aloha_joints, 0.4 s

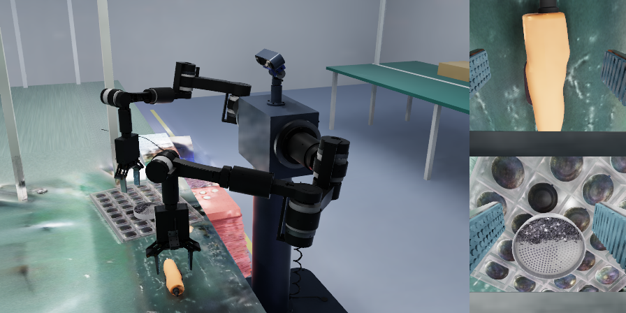R joints 10 75 -50 96 98 81, 561 -208 115, 0 0 -100, -71 -70 0, 70. L joints -8 44 -78 86 -96 64, 515 338 68, 0 0 -100, 99 -11 0, 84. Torso joints 54. Base. Camera 750 1530 862, -31 -89 -34, -94 33 0
[-0.135, 0.767, -1.366, 1.496, -1.683, 1.116, 1.00, 0.178, 1.311, -0.881, 1.676, 1.715, 1.421, 0.83, 0.054, 0.000, 0.000, 0.000]

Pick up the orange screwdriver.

[-0.062, 0.739, -1.379, 1.536, -1.622, 1.134, 1.00, 0.178, 1.311, -0.881, 1.676, 1.715, 1.421, 0.85, 0.054, 0.000, 0.000, 0.001]
